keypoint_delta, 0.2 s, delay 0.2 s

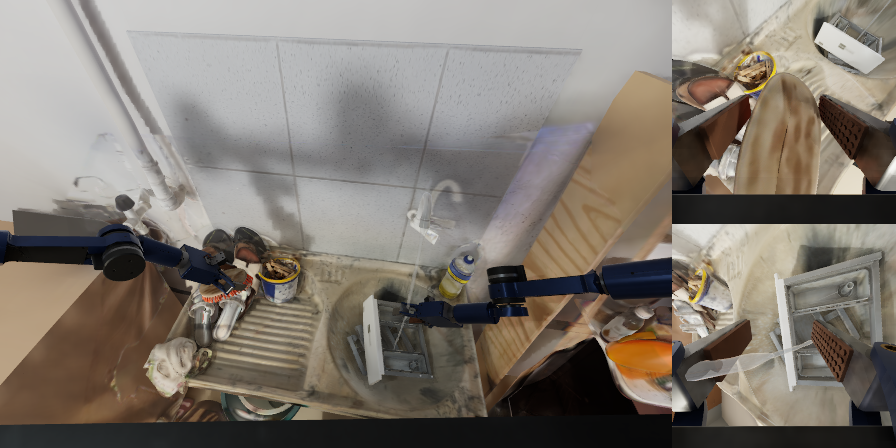R 203 819 426, -50 78 38, 81 57 -9, 60. L -280 697 479, 46 84 30, 55 0 -84, 66. Base. Camera 905, 0 71 71, 100 0 0

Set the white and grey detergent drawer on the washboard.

R466536477516504523535491536 L493489499497499508513497492 B500500500
